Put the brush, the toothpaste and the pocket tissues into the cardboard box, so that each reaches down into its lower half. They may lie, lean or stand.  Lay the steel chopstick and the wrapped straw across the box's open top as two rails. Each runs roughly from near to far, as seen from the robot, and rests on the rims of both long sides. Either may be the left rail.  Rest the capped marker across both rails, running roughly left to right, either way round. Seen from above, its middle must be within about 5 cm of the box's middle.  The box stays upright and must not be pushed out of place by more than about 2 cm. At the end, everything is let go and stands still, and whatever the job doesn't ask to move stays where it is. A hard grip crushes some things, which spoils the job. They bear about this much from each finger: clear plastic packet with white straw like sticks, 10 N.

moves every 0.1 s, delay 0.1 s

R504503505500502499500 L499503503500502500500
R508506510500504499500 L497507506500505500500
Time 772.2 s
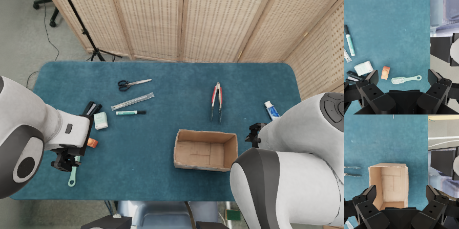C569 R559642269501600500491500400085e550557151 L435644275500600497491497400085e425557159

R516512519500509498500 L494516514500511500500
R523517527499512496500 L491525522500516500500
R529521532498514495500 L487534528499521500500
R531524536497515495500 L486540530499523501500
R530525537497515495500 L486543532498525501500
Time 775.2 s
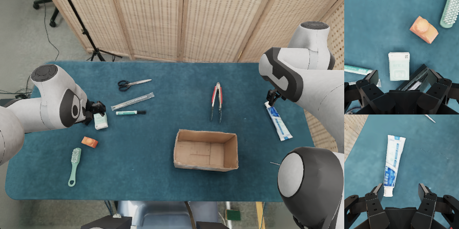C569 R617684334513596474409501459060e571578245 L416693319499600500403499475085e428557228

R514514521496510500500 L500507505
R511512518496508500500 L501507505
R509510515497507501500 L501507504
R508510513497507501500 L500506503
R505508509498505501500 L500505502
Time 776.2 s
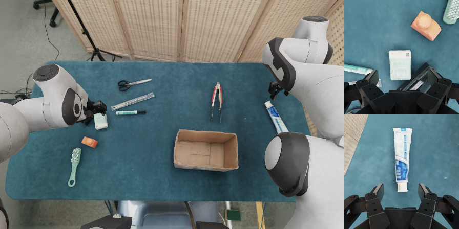C569 R622688342511595469405501469060e575593254 L416695321500600500403500475085e428558231

R503506504498504501500
R503506504498504501500 L500499498
R503506504498504501500 L500499498
R502506503498504501500 L500499498
R501505502498503501500 L500499498
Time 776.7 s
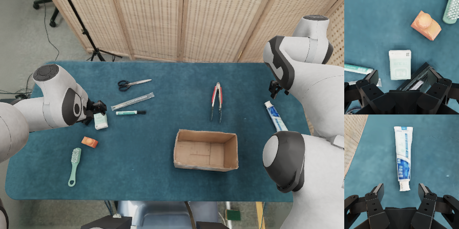C569 R624689344511594469404501471060e576596256 L416695321500600500403500475085e428558231

R500504500498503501500 L500499498
R499503499498502501500 L500499498
R499503499499502501500 L500499498
R499503499 L500499498
R499503499 L500499498
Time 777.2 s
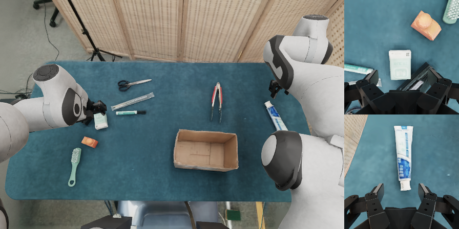C569 R624690344510594468404501472060e576598256 L416695321500600500403500475085e428558231

R499502499 L500499498
L500499498
L500499498
L500499498
L500499498
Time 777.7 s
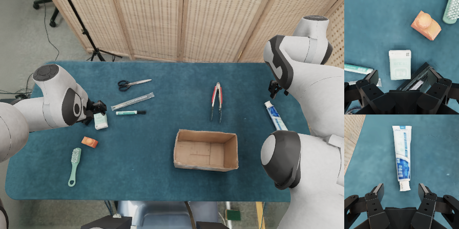C569 R624690344509594467404500473060e576599257 L416695321500600500403500475085e428558231

hold
hold
hold
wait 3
R499506497 L501506500500500500484
R499513495500499500500 L502511500500500500484
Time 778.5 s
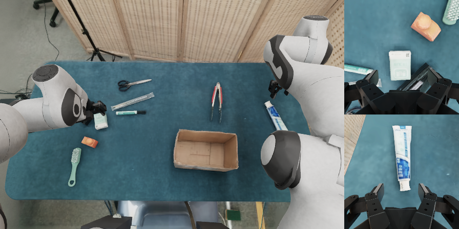C569 R624690344509594467404500473060e576599257 L416694320500600500403500475083e428558231

R499526490500498500500 L504521500500499500487
R498537487500497500500 L505531501
R499532489501497500500 L505529504
R500532489501496500500 L504531505
R501529490501496499500 L503530507
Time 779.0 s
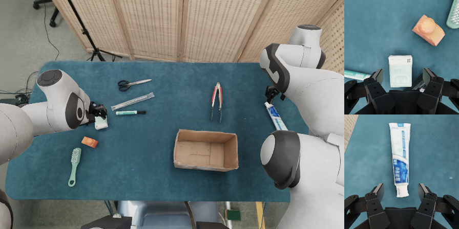C569 R623699341509594466404499472060e576599257 L417700318500600499403500474069e428559233

R502522493502496499500 L502525508
R503521493502497499500 L501523508
R504519494502497499500 L501522508
R504517494502497499500 L501520509
R503516495502497499500 L501519509
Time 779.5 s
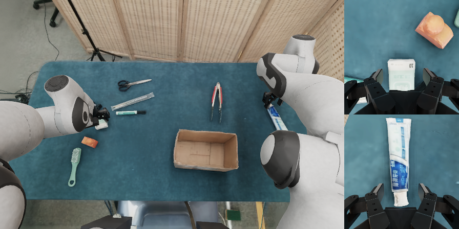C569 R623706338509594466404499472060e576600257 L418706318500600499404500474069e429562237

R503515496502497499500 L501517509
R503514496502497499500 L500517509
R503512497502497499500 L500515510
R503512497502497499500 L500515510
R503512498502497499500 L501515510
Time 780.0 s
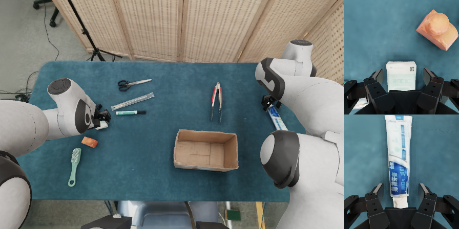C569 R623710336509594466404499472060e576600257 L417710317500600499404500474069e429563240

R503511498502497499500 L501514511
R503508499502497499500 L501512511
R503506499502497499500 L501510511
R502505500502497499500 L501509511
R502504500502497499500 L501508511
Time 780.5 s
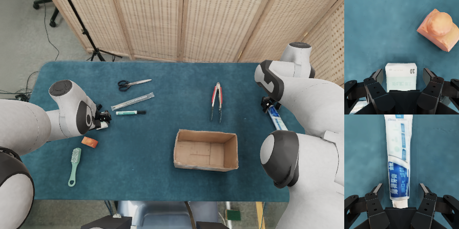C569 R624712336509594466404499472060e577601257 L418711318500600499403500474069e429565241

R502504500502497499500 L500508510
R502503499 L500506507
R501501498 L500504504
R500498498 L500501502
R500497499
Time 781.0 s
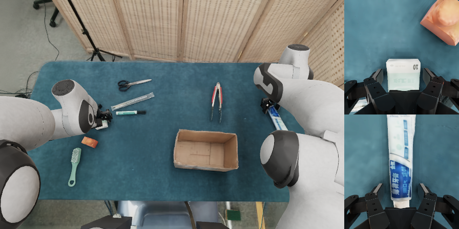C569 R624714336511594467405501470060e577600257 L418714320500600500403500474069e429566244

R499496499 L500498499
R499496500 L500498499
R499498500 L500498498
L500498498
L500498498
